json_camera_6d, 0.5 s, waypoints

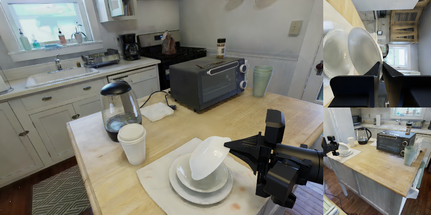R 155 90 373, -85 -11 52, -14 -90 -42, 2. Camera 409, -9 -89 -46
{"arm": {"position": [0.155, 0.090, 0.373], "rotation": [-0.513, 0.429, -0.744, -0.140, -0.897, -0.420], "gripper": 0.002}}

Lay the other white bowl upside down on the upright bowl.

{"arm": {"position": [0.152, 0.117, 0.391], "rotation": [-0.528, 0.427, -0.734, -0.138, -0.896, -0.422], "gripper": 0.000}}
